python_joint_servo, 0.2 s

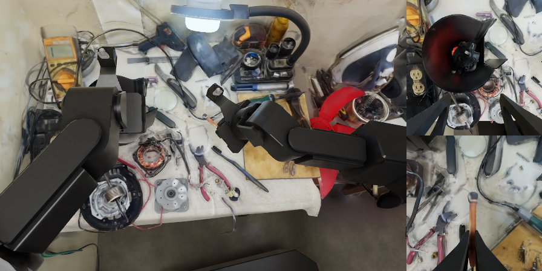R joints -77 15 77 -91 -71 -36 74, 635 34 91, 36 28 -89, 60 -80 -1, 7. L joints 114 -43 -110 92 109 36 -65, 655 248 199, 36 -5 -93, -16 -99 -1, 63. Torso joints 200. Base. Camera 395 177 716, 34 -14 -93, -21 -97 7
right.servo_j([-1.349, 0.261, 1.351, -1.580, -1.247, -0.625, 1.287])
right.gripper.move(0.007)
left.servo_j([1.993, -0.758, -1.917, 1.600, 1.904, 0.622, -1.135])
left.gripper.move(0.063)
torso.move(0.200)
base.move(0.000, 0.000, 0.000)

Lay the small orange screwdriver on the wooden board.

right.servo_j([-1.349, 0.263, 1.351, -1.582, -1.247, -0.625, 1.287])
right.gripper.move(0.000)
left.gripper.move(0.064)
base.move(0.000, 0.000, 0.001)
